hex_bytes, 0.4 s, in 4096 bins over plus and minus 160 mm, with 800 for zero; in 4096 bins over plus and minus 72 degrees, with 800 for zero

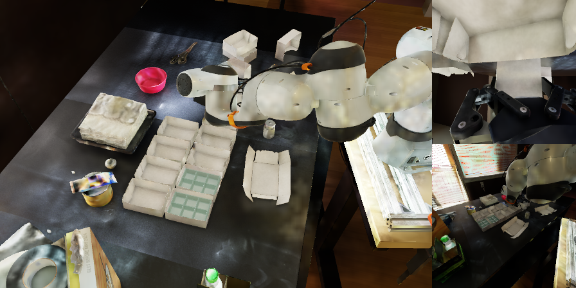R 76 851 1066, 50 49 71, -82 1 57, 88. Camera 916, 0 76 65, 100 0 0

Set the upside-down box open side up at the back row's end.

7E57FB60E800800800000
